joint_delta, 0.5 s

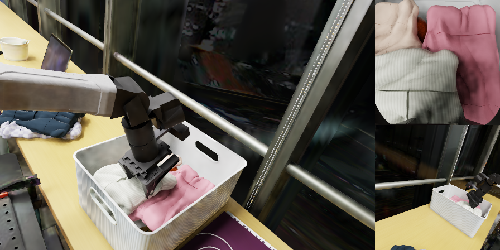R joints -5 147 140 -61 -4 -16, 543 -47 118, 38 4 -93, 20 -98 3, 55. Camera 310 -412 551, 59 64 -48, 79 -57 21

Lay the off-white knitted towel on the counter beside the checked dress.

R500453497508496505450
